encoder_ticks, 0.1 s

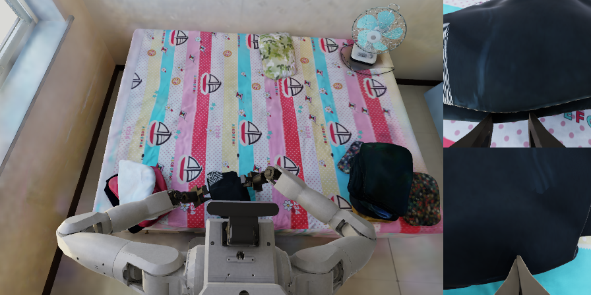R joints -26 -51 57 107 -6 -26 56, 419 -83 82, -8 58 -81, 99 12 -1, 0. L joints 37 68 -87 -115 40 4 13, 365 115 72, 23 -78 -58, -96 -29 1, 32. Camera 20 55 1391, 43 0 -90, 2 -100 1
1757,1465,2692,3270,1976,1752,2681,0,2465,2820,1063,745,2502,2089,2195,32

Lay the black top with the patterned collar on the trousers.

1753,1433,2677,3285,1969,1754,2687,0,2473,2862,1070,716,2509,2092,2210,32
